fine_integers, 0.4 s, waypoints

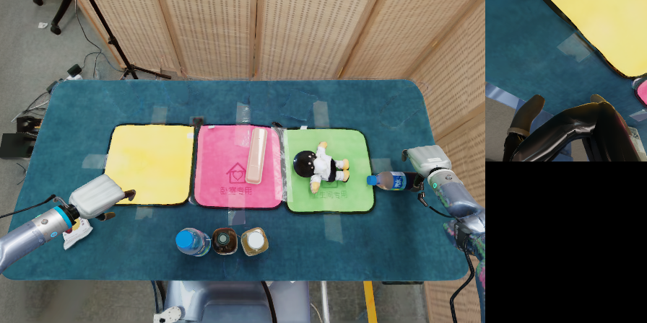R 478 -527 80, -17 21 -96, 98 -2 -17, 92, tips -36 80 127, -42 157 133, -48 85 91, -60 85 75, -70 83 58. L 361 315 126, -30 -30 -91, 72 -70 0, 49, tips 32 89 120, 52 131 135, 49 82 87, 57 80 67, 73 82 57. Camera 234 -23 856, 34 1 -94, 1 -100 0
47800,-52728,7981,-20738,-19849,-385,9188,-3576,8002,12718,-4197,15701,13301,-4803,8529,9108,-6010,8478,7546,-7018,8258,5785,36059,31453,12629,26843,11346,-5977,4936,3233,8898,12004,5230,13114,13517,4907,8237,8747,5670,8036,6683,7327,8195,5691

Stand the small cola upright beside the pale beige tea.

47375,-51982,3244,-20737,-19838,-384,9778,-3563,8063,12679,-4210,15644,13313,-4803,8529,9108,-6010,8478,7546,-7018,8258,5785,36102,31426,12678,26832,11320,-5959,5713,3207,8957,11941,5230,13102,13515,4907,8237,8746,5670,8036,6682,7327,8195,5691
